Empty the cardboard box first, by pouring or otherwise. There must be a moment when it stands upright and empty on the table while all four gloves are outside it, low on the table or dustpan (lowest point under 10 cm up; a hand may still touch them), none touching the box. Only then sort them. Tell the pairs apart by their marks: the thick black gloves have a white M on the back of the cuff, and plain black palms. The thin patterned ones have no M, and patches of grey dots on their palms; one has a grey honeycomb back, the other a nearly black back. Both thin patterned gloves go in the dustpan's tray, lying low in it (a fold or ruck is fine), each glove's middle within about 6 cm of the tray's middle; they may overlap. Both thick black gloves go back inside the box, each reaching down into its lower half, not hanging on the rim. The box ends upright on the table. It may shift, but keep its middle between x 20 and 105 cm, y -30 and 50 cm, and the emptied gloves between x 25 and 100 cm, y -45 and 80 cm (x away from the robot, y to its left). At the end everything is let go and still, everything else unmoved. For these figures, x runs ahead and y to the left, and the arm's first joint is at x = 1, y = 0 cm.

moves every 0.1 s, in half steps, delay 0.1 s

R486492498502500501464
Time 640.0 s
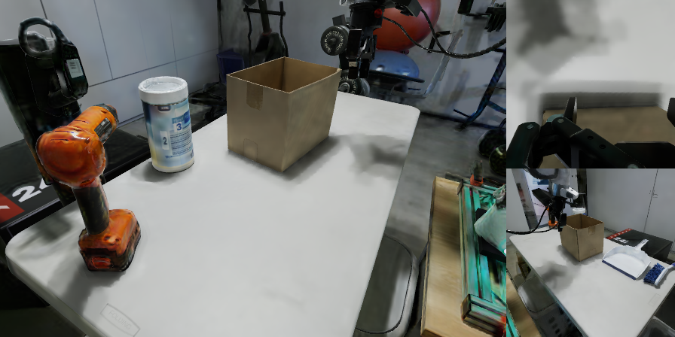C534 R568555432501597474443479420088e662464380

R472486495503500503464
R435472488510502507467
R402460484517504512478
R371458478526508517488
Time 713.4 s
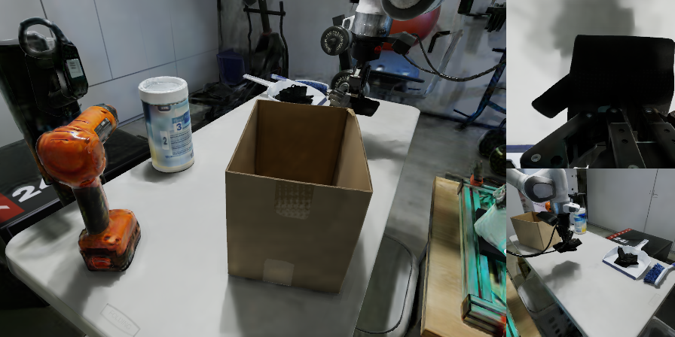C534 R574574447500600499451499413013e661464376

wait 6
R497472497502502501490
R494444494502506501490
R483400474502518501490
R472364457500530500490
R455346431500540500490
R445346415502546501490
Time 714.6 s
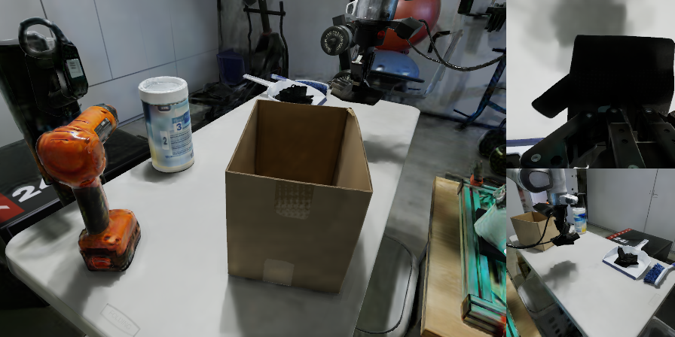C534 R571559442499600499442499419013e665464373

R434362397503550499490
R427380387501550498490
R420400376499550497490
R413414372499550496490
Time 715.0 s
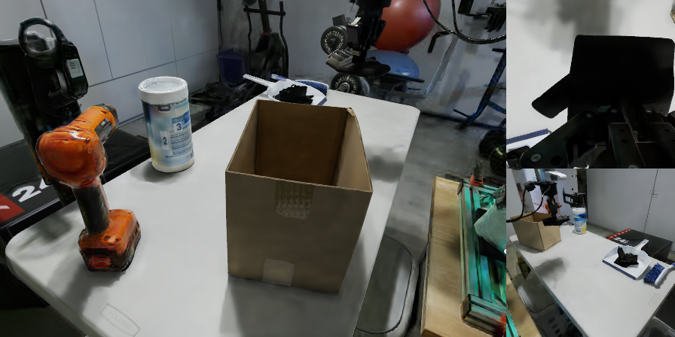C534 R561540425498600500424498435013e668465368

R409430369499550496490
R404442365499550496490
R399456361497550495490
R395466360497550497490
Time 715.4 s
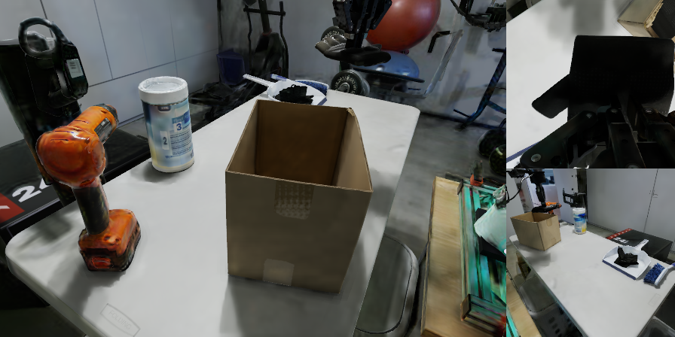C534 R551531406498600501412499452013e666465366

R392478359497552497490
R390488358495556496490
R391506361495558494490
R393522367495560494490
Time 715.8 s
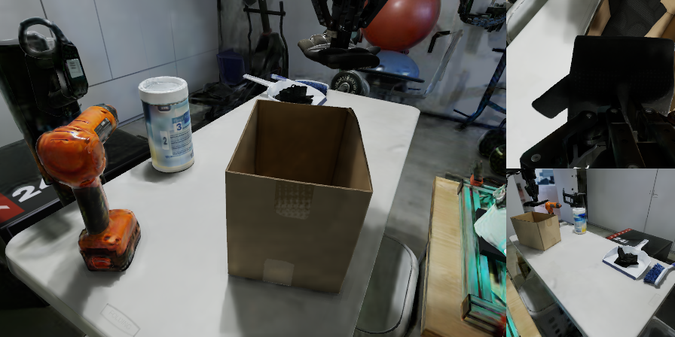C534 R536528380497600501402497479013e657465368

R406546393497556495490
R416562415499550496490
R433578447499536497490
R445588470500524500490
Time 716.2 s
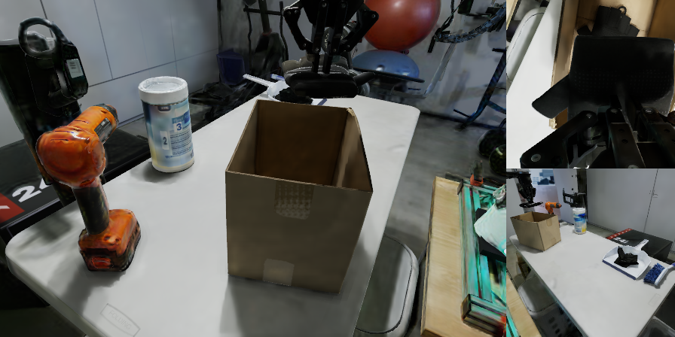C534 R527535363500600500400500503013e646466372

R459596489499514502490
R470606501501508503490
R482622505501506503490
R486634506
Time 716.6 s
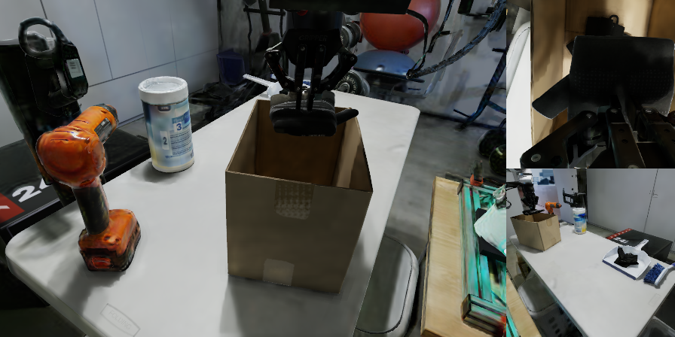C534 R523550362501600499400501508013e640467376

R490650505
R491660503
R491660503
R489654503
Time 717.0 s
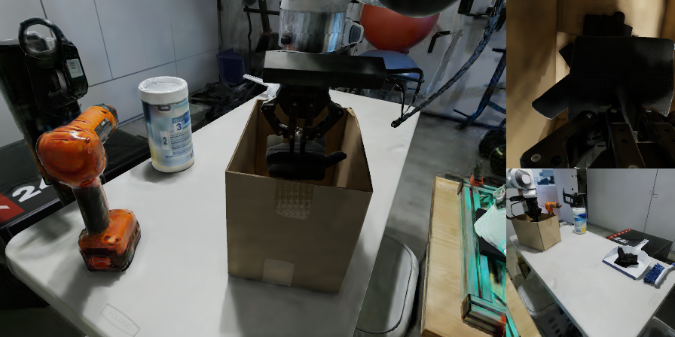C534 R523572362501600499400501509013e635468378

R487636502
R487618502
R485588500
R485564500
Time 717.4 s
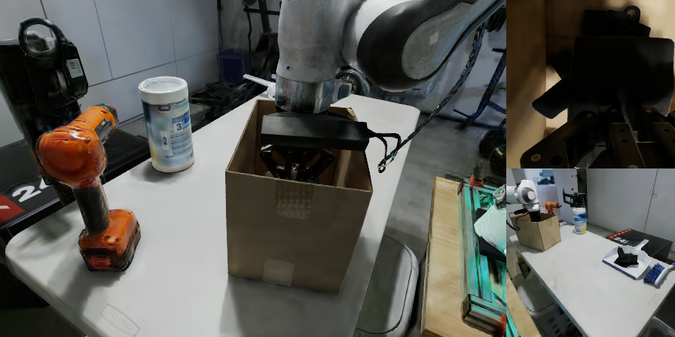C534 R523590362501600499400501509013e628471382

R485536500
R485518500
R487508502503500505514
R487504502503500505509
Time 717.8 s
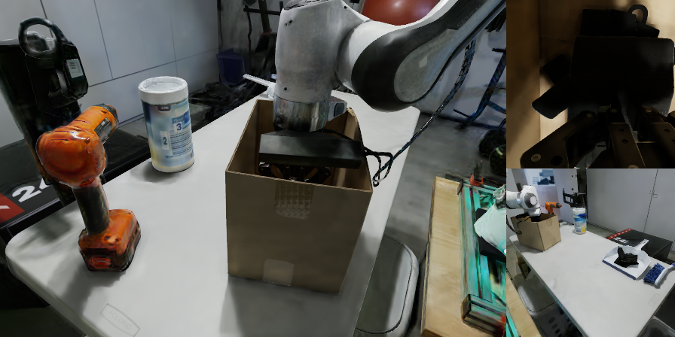C534 R523594362501600499400501509013e625473384

R489506501503500503509
R494506500
R496506501
R498504499
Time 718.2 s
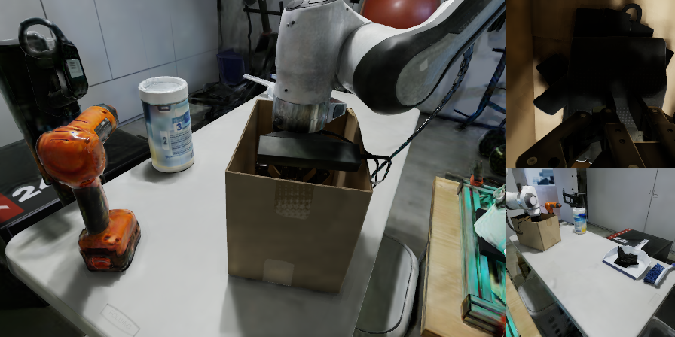C534 R522595362499600501400499509021e625473384

hold
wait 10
R500472500
R500444500
R504396501
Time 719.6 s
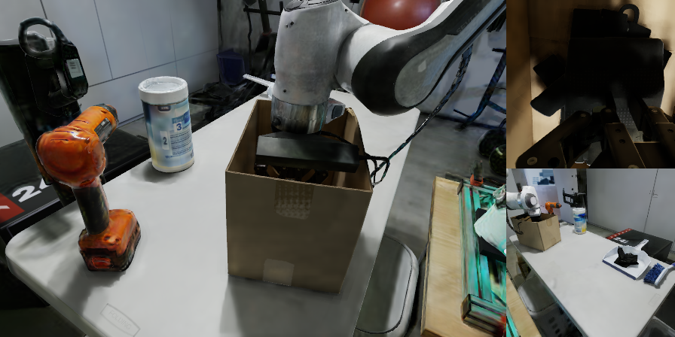C534 R520594362499600501400498510021e626472383

R511354499
R516322497
R520308496
R523312501497492497500
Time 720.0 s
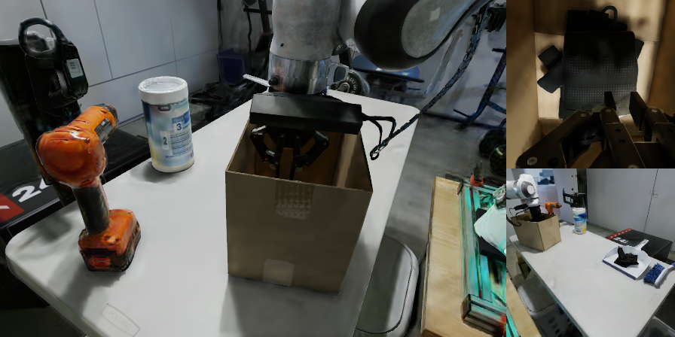C534 R519572363498600502401498511021e632470380

R523322507497488497500
R525354535495474496533
R525380560495464494533
R529424601494448494529
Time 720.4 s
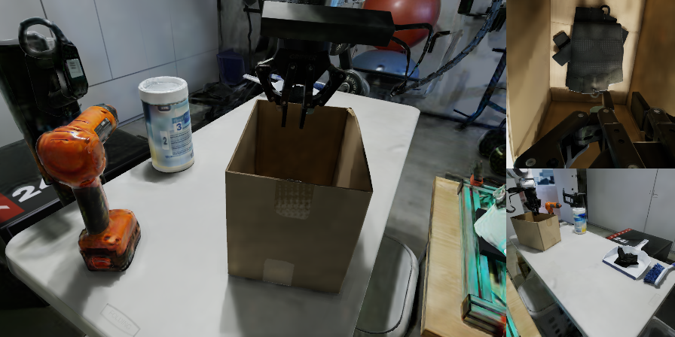C534 R520548366497600503400497503035e640467376

R530456629494438494520
R534486651494434494510
R537502663494436494500
R540512664493440496500
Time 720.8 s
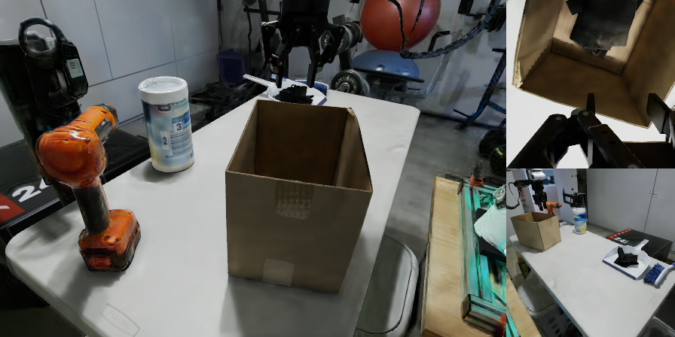C534 R522542386498600503402499478055e642466378

R543518663493442496500
R542524660492446498500
R536528658494448498500
R529532660494450500500
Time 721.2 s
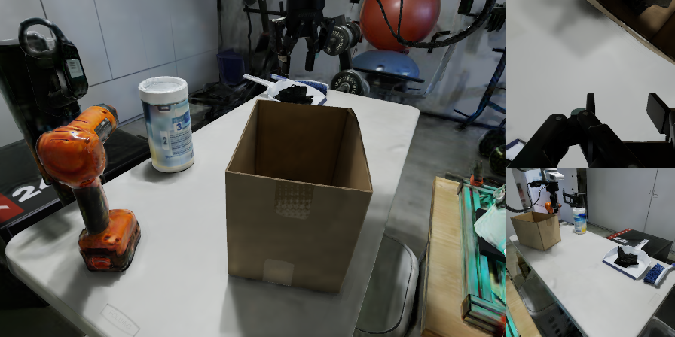C534 R528544416500600502413501451055e642466383

R524536663496450501500
R520536668496452501500
R515536671497452501500
R512536674497452501500
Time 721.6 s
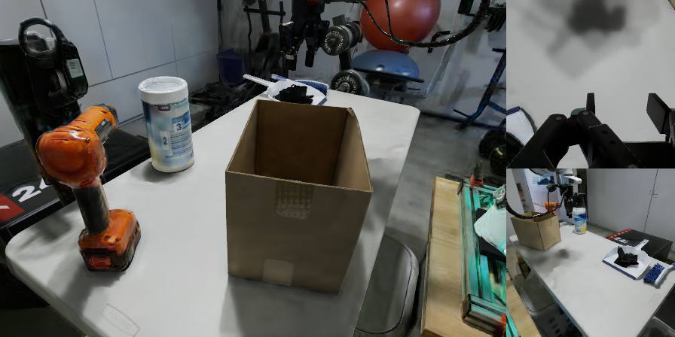C534 R533549442501600501425501434055e639468389

R510536675497452501500
R509540677497452501500
R507540676499452502500
R506544678499452502500
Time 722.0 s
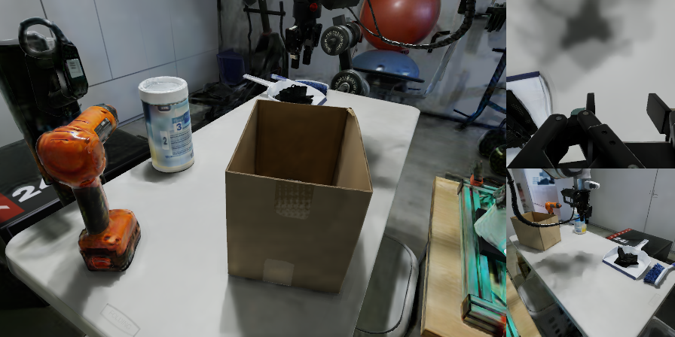C534 R537555468501600500441501420055e634472400

R505548678499452502500
R504552680499450502500
R504556680499450504500
R502562679497448503500
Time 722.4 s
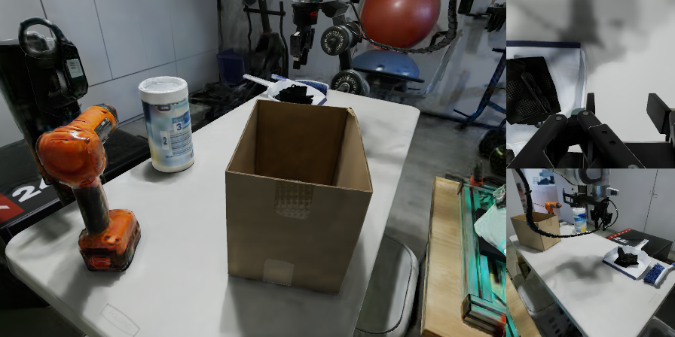C534 R540563493501600501459501409055e628480413

R504568680497448503500
R504574673497450501500
R506580666497454501500
R503576637497464501500
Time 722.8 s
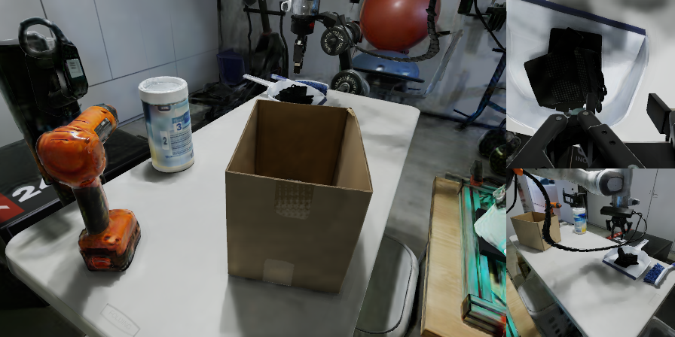C534 R543574518501600501481501402055e623493427

R500568613497474501500
R495540574497484501500
R493516542497488501500
R493496521497492501500
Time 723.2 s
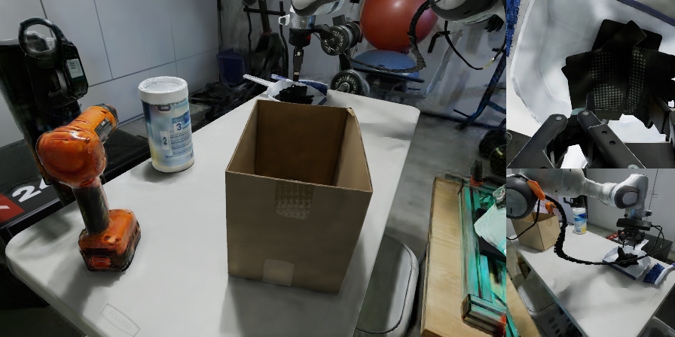C534 R543584531501600500489500401055e619507436

R497486510497492501500
R499486504497494501500
R499490502497494501500
R502496501
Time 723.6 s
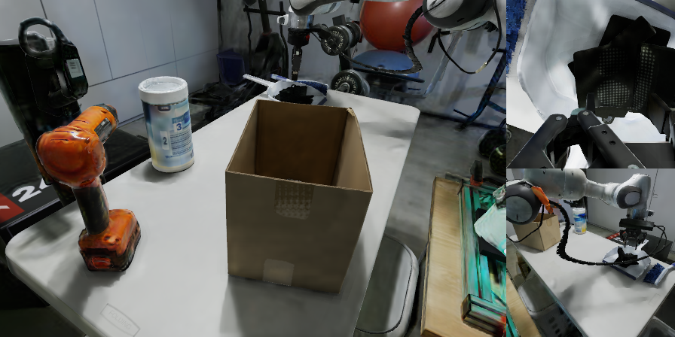C534 R543583532500600500490500401055e618510438

hold
hold
hold
hold
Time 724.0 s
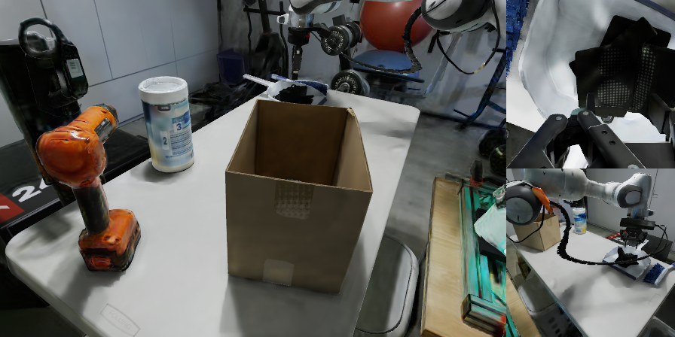C534 R543583532501600500492500400055e618511438

hold
hold
hold
hold
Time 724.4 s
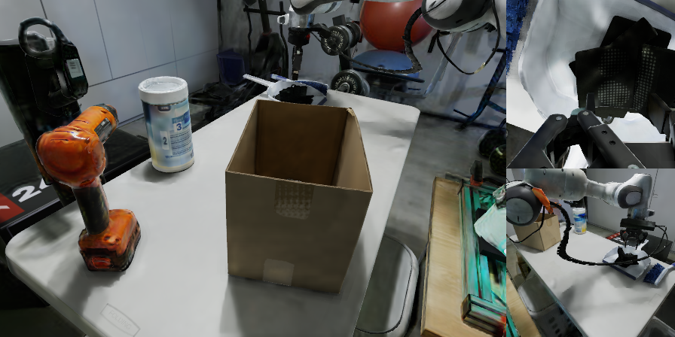C534 R543583532500600500492500400055e618511438

hold
R497514495
R498528493
R499544485
R497558478
R495556469
R496546459
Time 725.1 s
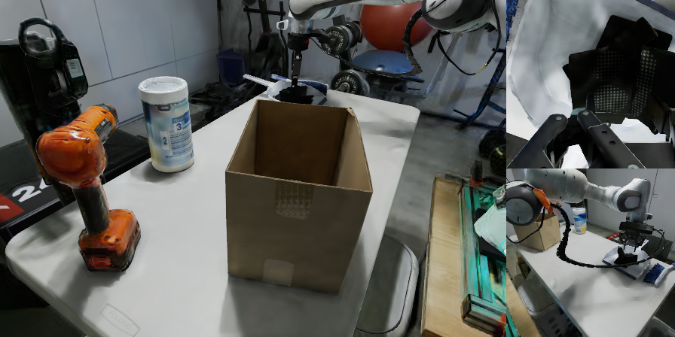C534 R542590530500600498493498400055e618510438

R500534454
R501526450
R504526453504504499500
R506532456504506499500
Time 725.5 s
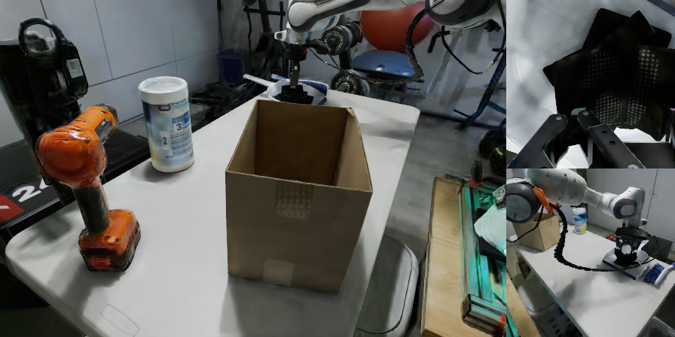C534 R541596525500600498494498400055e618508437

R506534466504506499500
R508532473504506499500
R509520484504506499500
R509508490504506499500
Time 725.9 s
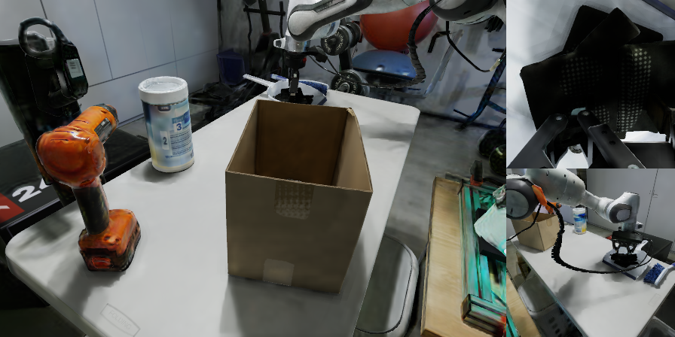C534 R541601522500600498494498400055e618506436

R509500492504506499500
R509500492504506499500
R509500492504506499500
R508500494504506499500
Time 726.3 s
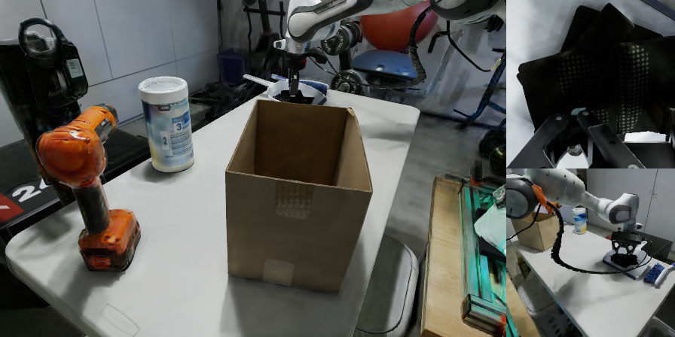C534 R541601522500600498494498400055e619505435

R508500494503506499500
R508502494
R508502496
hold
